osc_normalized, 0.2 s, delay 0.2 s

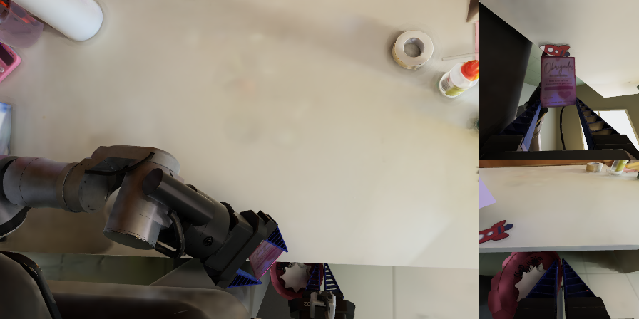R 26 -250 -48, 85 1 -53, 1 -100 0, 11. L 51 -155 115, -39 -50 -77, 78 -63 1, 69. Camera 176 -210 842, 7 15 -99, 1 -99 -15

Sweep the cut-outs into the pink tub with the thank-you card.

[0.000, 0.000, 0.000, 0.000, 0.000, 0.000, 1.00, 0.023, 0.023, 0.011, 0.000, 0.000, 0.000, 0.43]
